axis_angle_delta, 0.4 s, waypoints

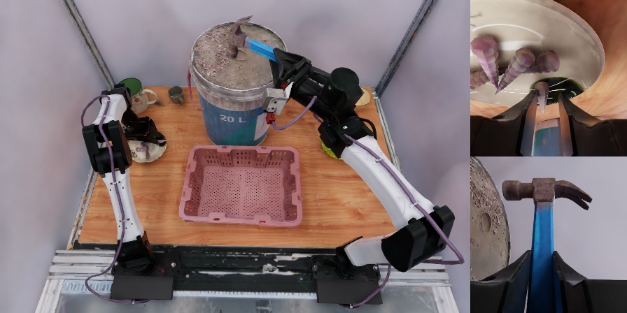R 390 -68 483, 60 78 15, -1 -18 98, 25. L 466 347 29, 3 -18 -98, 100 -2 3, 26. Camera -175 5 968, 51 3 -86, 2 -100 -2

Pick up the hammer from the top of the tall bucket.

right position: 0.1 0.0 0.0; rotation: 0.16 0.67 -0.73 0.3; gripper: 0.0
left position: -0.5 0.0 -0.8; rotation: 0.47 0.78 -0.40 1.0; gripper: 2.5
